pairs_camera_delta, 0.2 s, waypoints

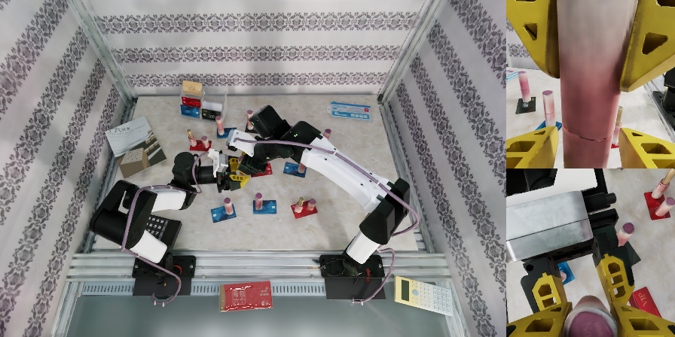R -31 -17 823, -60 26 76, 23 -85 47, 24. L -25 12 874, 100 -8 3, 8 84 -53, 39. Camera 957, -2 -50 -87

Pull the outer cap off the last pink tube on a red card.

R: position x=-8 y=-14 z=-23 rotation rx=+2.8 ry=-4.6 rz=+1.2 grip=-24 | L: position x=-1 y=+14 z=+15 rotation rx=-3.3 ry=-1.7 rz=+1.1 grip=-39
